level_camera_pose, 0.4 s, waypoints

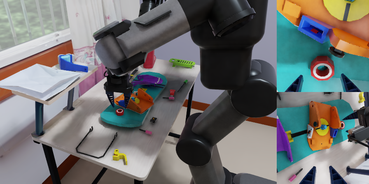R 13 369 1091, -15 75 -64, -45 -63 -64, 17. L -83 541 825, 0 100 0, 98 0 -21, 49. Camera 601, 0 50 87, 100 0 0
R503592523485575436455437436017 L479635456500600500598500479049

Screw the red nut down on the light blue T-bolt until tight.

R503592523485576436455437436017 L479642456500600499598500479006
